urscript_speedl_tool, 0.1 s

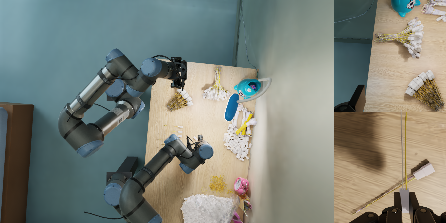R 210 1932 -254, 1 100 0, -20 0 98, 11. L 83 1562 138, 49 87 -2, -2 -1 -100, 87. Camera 1995, 0 100 -3, 100 0 0

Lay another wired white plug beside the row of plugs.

speedl(in_tool([0.278, -0.118, 0.053, -0.01, 0.01, 0.56]), a=5) # right
rq_move(254) # right
speedl(in_tool([0.000, 0.000, 0.000, 0.00, 0.00, 0.00]), a=5) # left
rq_move(0) # left
